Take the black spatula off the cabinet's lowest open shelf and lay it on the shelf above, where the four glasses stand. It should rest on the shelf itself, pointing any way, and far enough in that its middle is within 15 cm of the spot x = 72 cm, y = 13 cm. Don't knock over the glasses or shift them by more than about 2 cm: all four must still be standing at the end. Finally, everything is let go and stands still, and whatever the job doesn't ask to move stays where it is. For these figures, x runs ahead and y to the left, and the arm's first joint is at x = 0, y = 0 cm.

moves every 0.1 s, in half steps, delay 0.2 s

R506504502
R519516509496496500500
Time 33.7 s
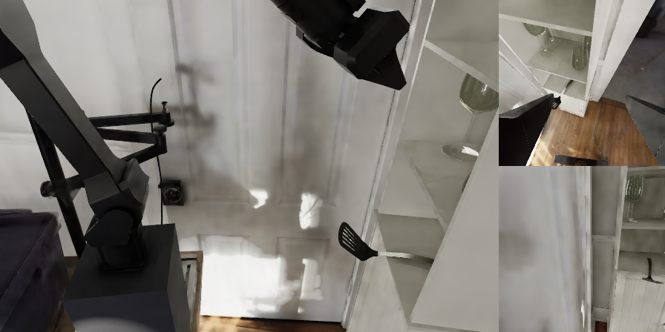C531 R541526349576564510513500401087

R541532520490490501500
R558552534484484501500
R571570546480478501500
R579592559476474503500
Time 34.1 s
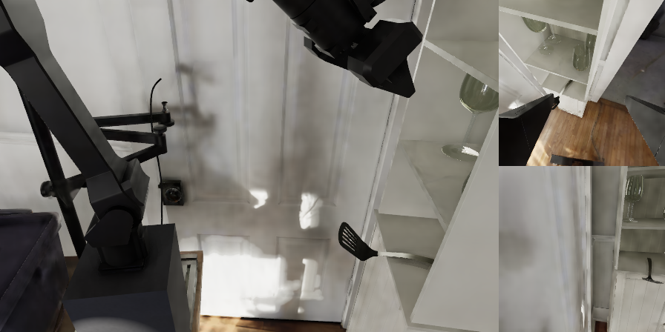C531 R547530351575565511518495402087

R578610569474472502500
R571630580472470502500
R561644588468466500500
R547658591466464500500
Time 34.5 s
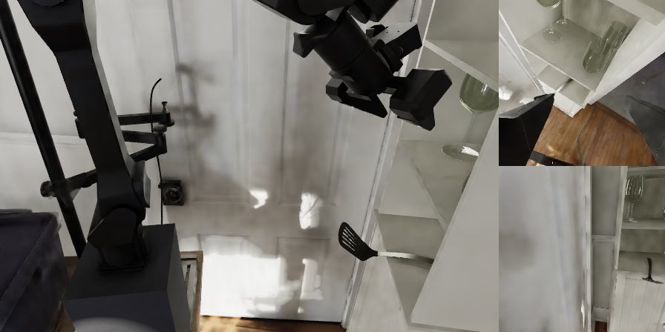C531 R562550363572568513536480409087

R529668590466462500500
R511672587468462498500
R491672582468462498500
R474666571468464498500
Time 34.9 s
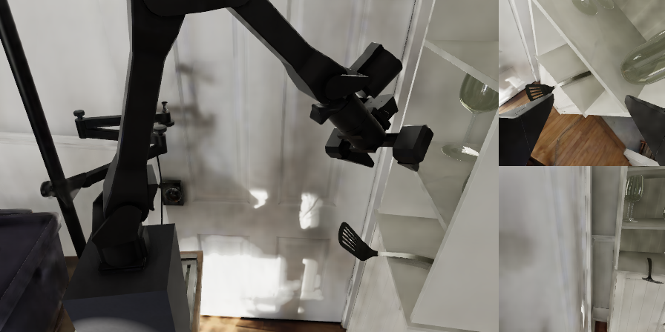C531 R570582381568572516558461428087

R460656560470466496500
R451642547472468496500
R448624537474470496500
R448606527478474497500
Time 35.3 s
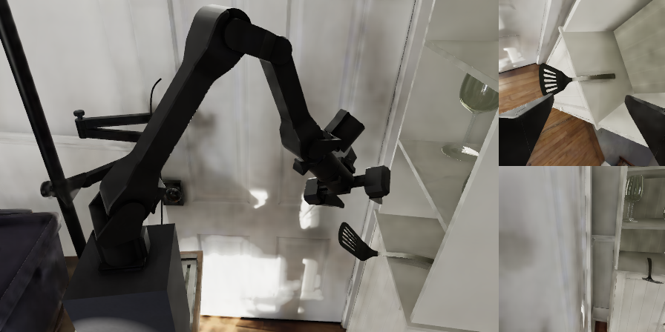C531 R564614394565574518572448455087

R455584517484480497500
R465560510488486497500
R478534505492490500500
R492512504
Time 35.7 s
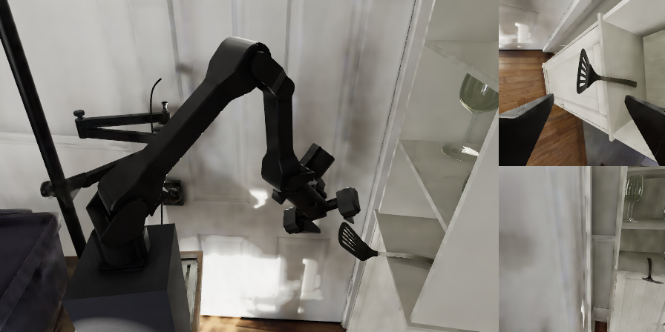C531 R554633399563575519577441476087

hold
hold
hold
hold
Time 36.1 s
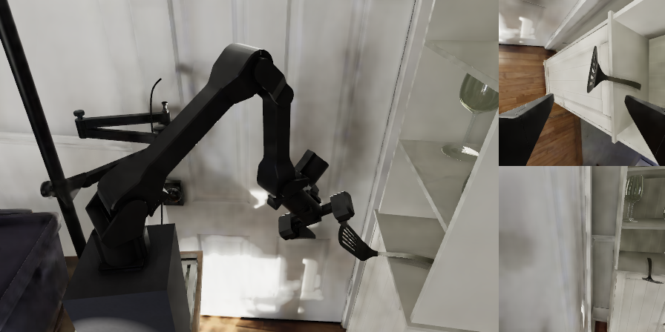C531 R552636399563575519578440480087

hold
R510506505502502498500
R518512507502502496500
R521514509505500490488
R521518509505500486488
R521518509507500482489
R521516511507500480492
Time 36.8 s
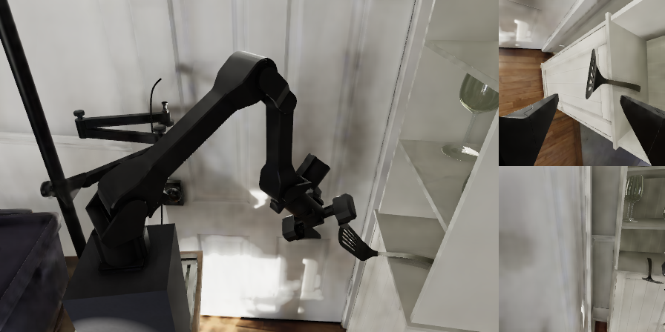C531 R555638401566572520575438478074

R519518511507500480486
R521516511507502480500
R521516511509502481484
R521516509507500482500
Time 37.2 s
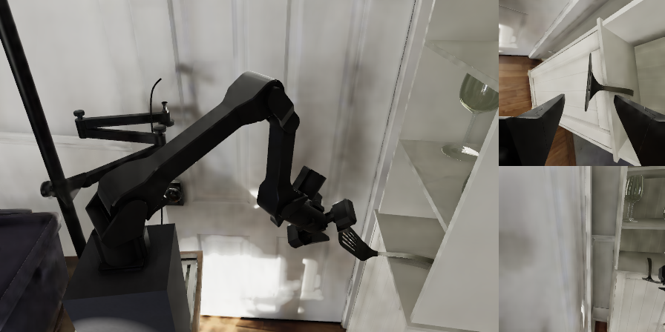C531 R559642403575562524566430474053

R521516509505500486484
R524512507505500488500
R514508505502500494494
R514504505502500496496
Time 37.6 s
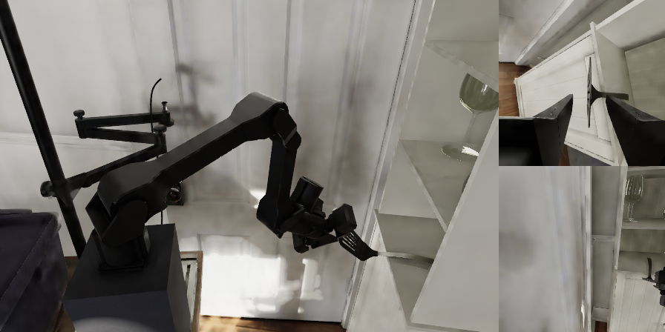C531 R563646405581552526558424471033

R516508505500500498487
R518508505
R514508505500500500489
R512508503500500500489
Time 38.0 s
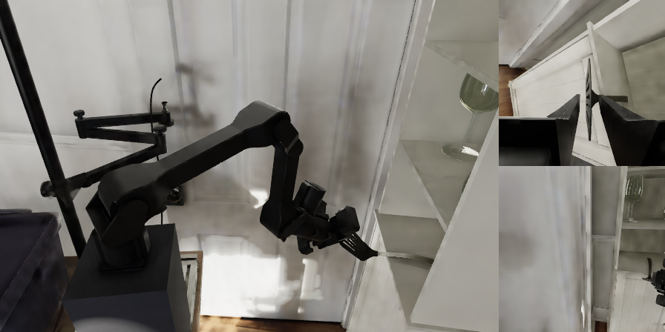C531 R566647406583550526556423470023

R512506503
R512506505
R508502502500500500487
R504500502500500500489
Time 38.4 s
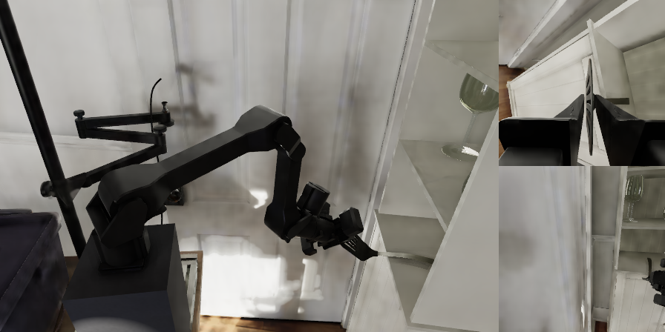C531 R569649406583550526556423469012

hold
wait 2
R496490500
R492478502
R490474499
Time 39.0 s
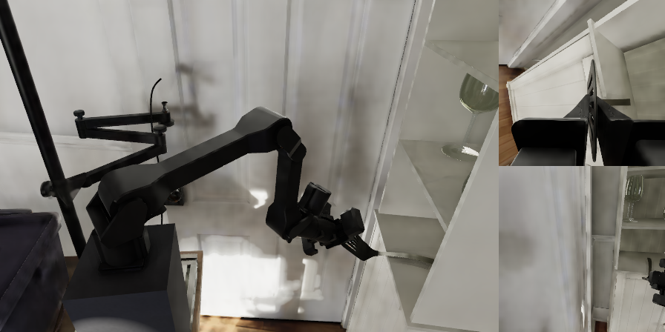C531 R569649407582550526556423470001

R492472502
R494484500
R500494500
hold
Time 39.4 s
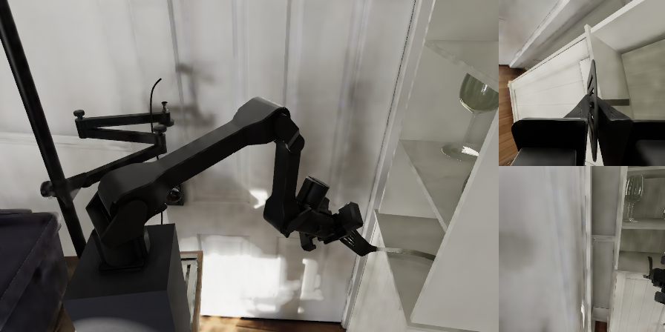C531 R567645407582550527557423470001

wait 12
R500494502
R500484506500498502500
R497468514500496504500
R497452520502496506500
R492438526502494508500
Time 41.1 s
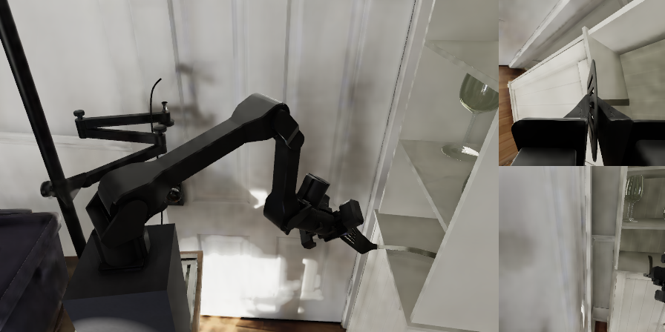C531 R568642407582551527557423471001

R486424527502492508500
R478416527502492508500
R471408524503492510500
R461402522503490512500
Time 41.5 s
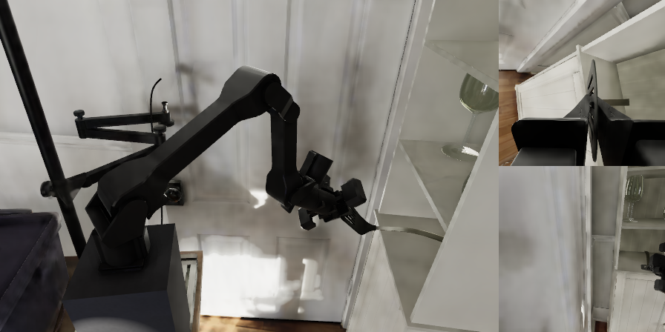C531 R566629413578555531562427472001

R451398515501490512500
R439400508501490514500
R432402500501490514500
R424406493503490514500
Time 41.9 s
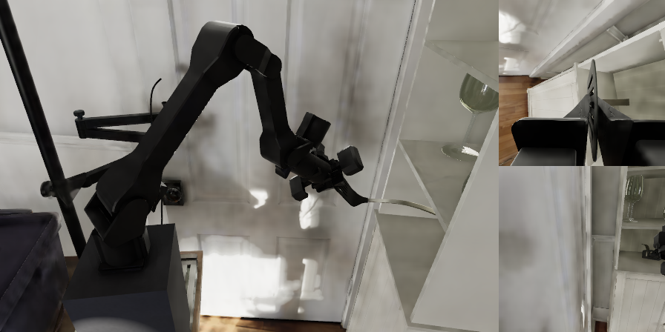C531 R558609417571560536569433475001

R419416485501490514500
R413426479501490514500
R411436473501490514500
R412446469501492512500
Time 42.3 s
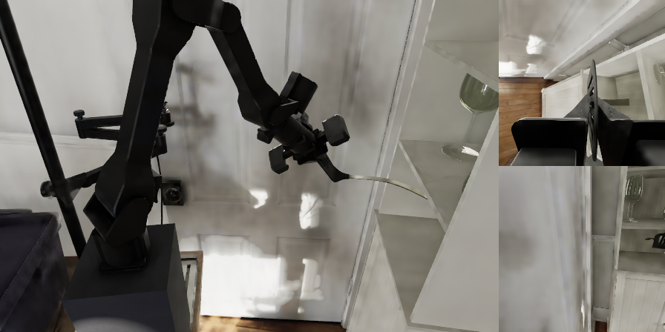C531 R544591415563566542577440479001

R416456465501492512500
R422466465501494512500
R430474468501494510500
R442482470500494508500
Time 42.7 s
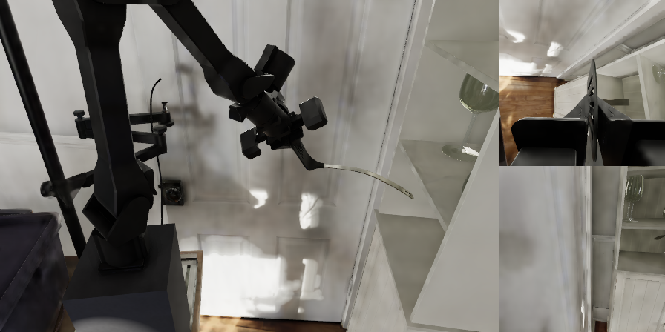C531 R528580409555570545583447482001

R453486475500496506500
R463492482500496506500
R479496489
R490500495
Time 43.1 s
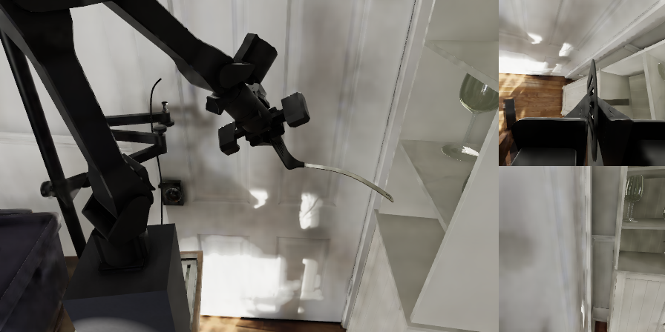C531 R517576403550573547586451485001

hold
hold
hold
hold
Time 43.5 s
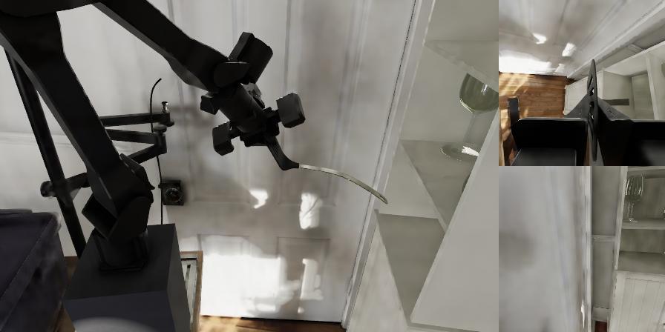C531 R515576402548574548587453486001

R502500500499502488500
R502500500496502474500
R502498498494502468500
R502498498494502466500
R502498500496502466500
R502498498496502468500
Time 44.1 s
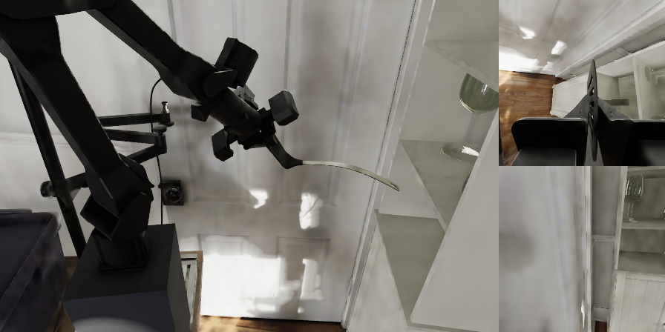C531 R515575402560566545578438486001

R502498498497500482500
R500500498498500494500
hold
hold
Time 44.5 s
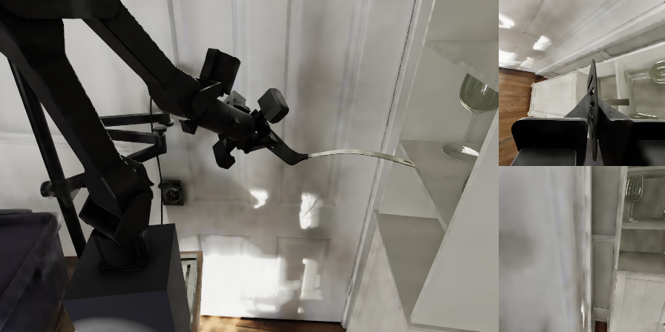C531 R515575402571555544565425488001

hold
R508498504
R531494514
R563488524498500500500
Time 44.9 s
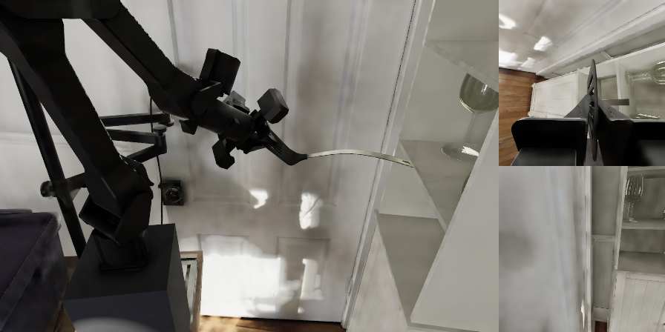C531 R515575402571555544565425488001

R594484530498502502500
R622486529
R645492521
R662500506
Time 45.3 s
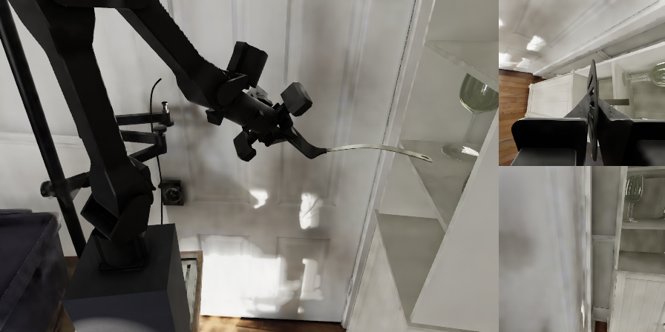C531 R529573407571556543566426488001

R671510488498500498500
R668518470
R653524457
R627528451500500498500
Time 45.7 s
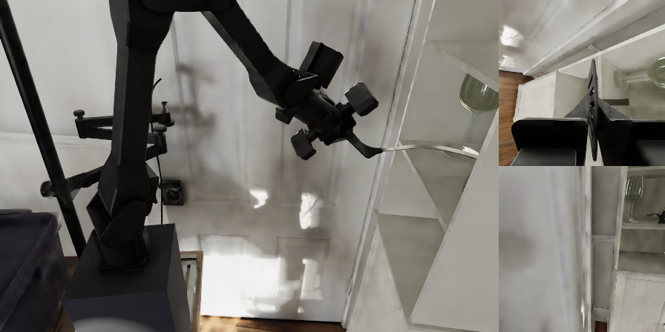C531 R561575407571557542566426487001

R597524456
R558516471500500496500
R523504489
hold
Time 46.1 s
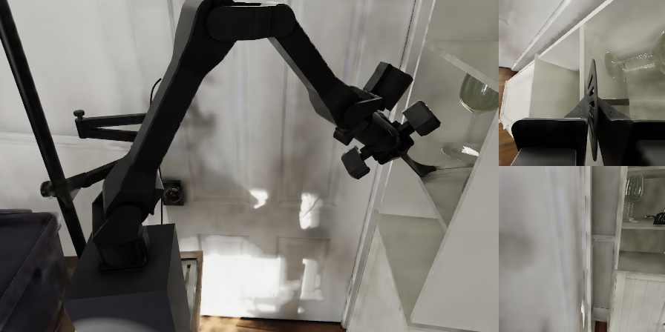C531 R584580398571556542566426487001

hold
hold
hold
hold
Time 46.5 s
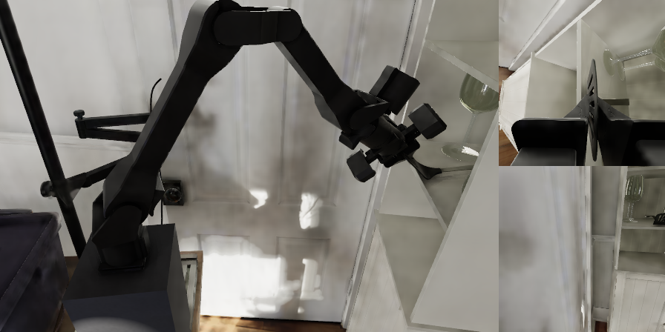C531 R586581398572555542565425487001

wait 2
R502506500
R502510498
R502508500
R502508500502500500500
R502506500502500500514
R500504500500500500514
R500500500500500500512
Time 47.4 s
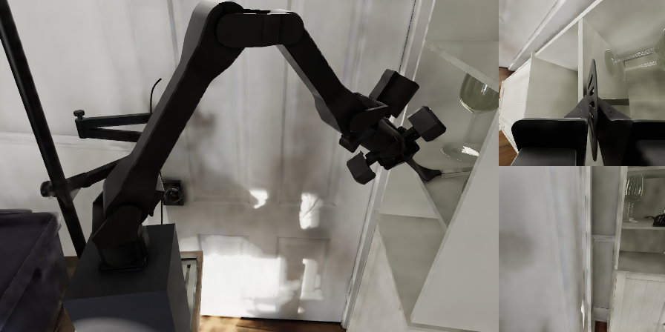C531 R586582398572555543565425487001

hold
hold
hold
hold
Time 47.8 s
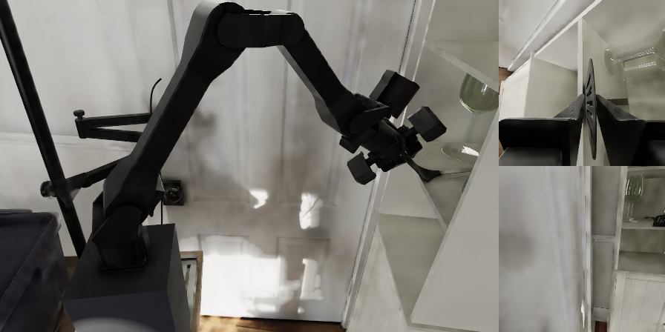C531 R586582398572555543565425487013

hold
R492494496500500500514
R483488489500500500514
R477486487500500500518
R477486487500500500510
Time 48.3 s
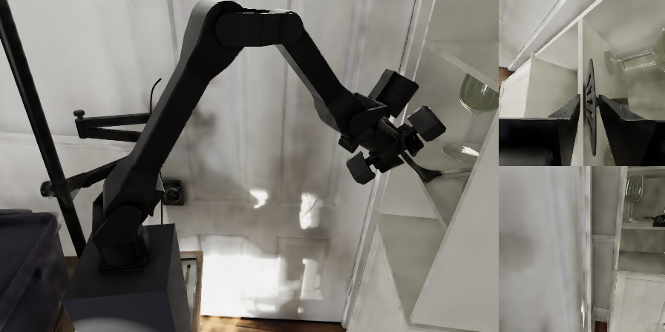C531 R585582397572555543565425487026

R479486487500500500518
R479486487500500500510
R479486487500500500518
R477486489500500500509
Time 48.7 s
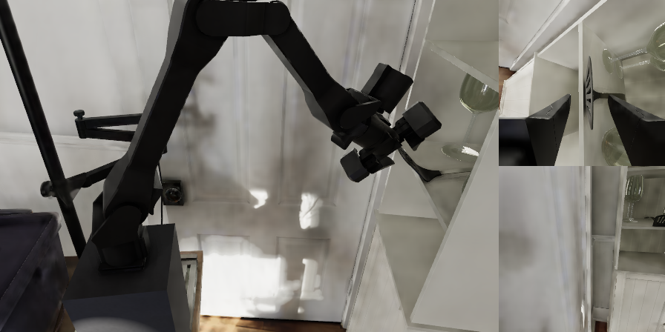C531 R581578395572555543565425486050

R479484487500500500518
R479486487500500500510
R479486487500500500515
R477486487500500500507
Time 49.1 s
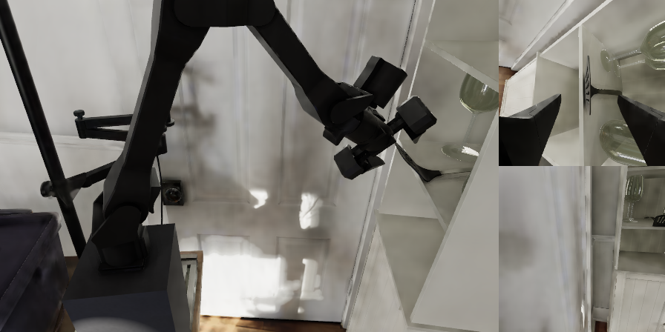C531 R577575392572554543565425486073

R477486487500500500505
R479486487
R488490491
R496496498
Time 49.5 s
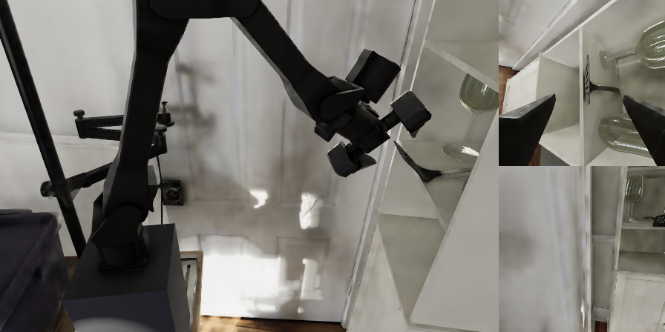C531 R573572390572554543565425486083

hold
hold
hold
hold
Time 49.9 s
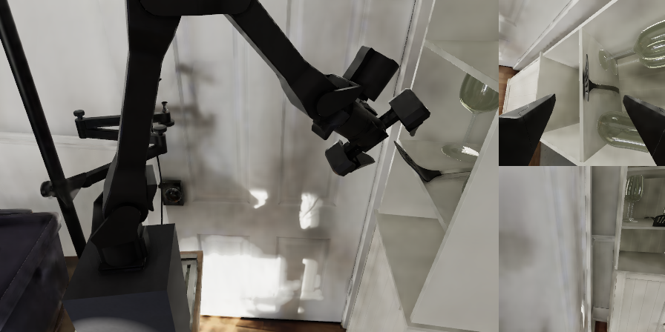C531 R572571389572554543565425486083

hold
hold
hold
hold
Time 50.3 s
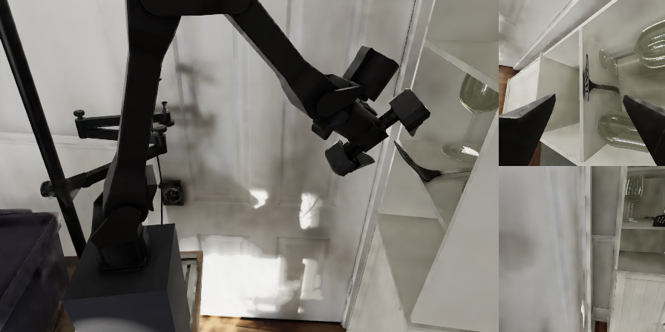C531 R572571389572554543565425486083

hold
hold
hold
hold
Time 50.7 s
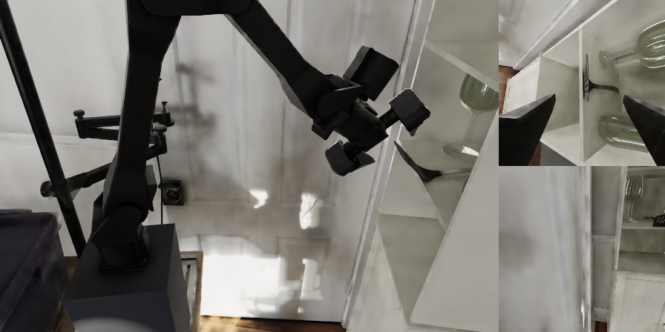C531 R572571389572554543565425486083

hold
hold
